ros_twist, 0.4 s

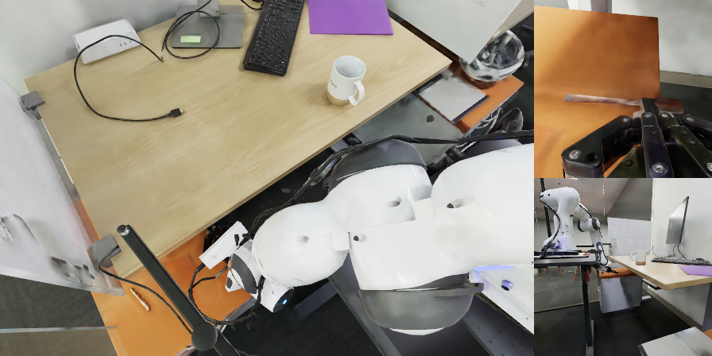R 479 439 -199, 89 18 -42, 20 -98 2, 1. Camera 163 445 676, 37 -26 -89, -56 -83 1

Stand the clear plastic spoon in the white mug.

twist: {linear: {x: 0.061, y: -0.009, z: 0.000}, angular: {x: 0.00, y: 0.01, z: 0.01}}
gripper: {position: 0.000}
